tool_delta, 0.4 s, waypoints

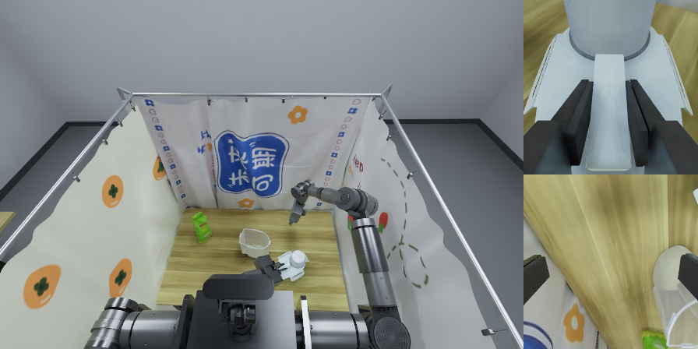R 149 1144 716, -18 98 5, -29 0 -96, 80. L 92 1271 484, 72 57 39, 47 1 -88, 19. Camera 1369, -1 74 67, 100 2 0

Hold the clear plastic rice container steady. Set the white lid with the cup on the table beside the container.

R500499500499500500500 L484500511497499502485
